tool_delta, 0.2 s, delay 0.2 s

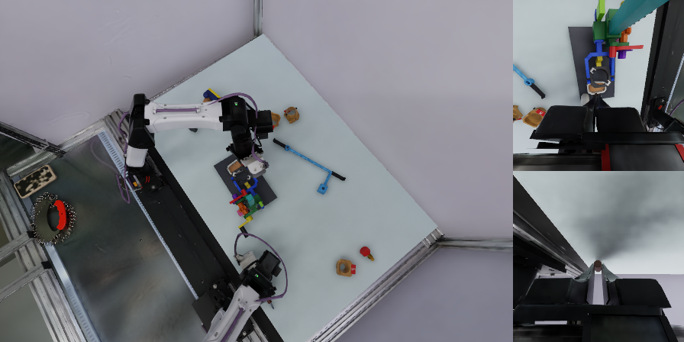R 30 931 -196, 12 96 -24, 85 2 52, 13. L -49 808 248, 12 87 -48, -85 -17 -50, 0. Camera 955, 0 97 26, 100 0 0

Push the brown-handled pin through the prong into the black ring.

R520513393499513477487 L500500500
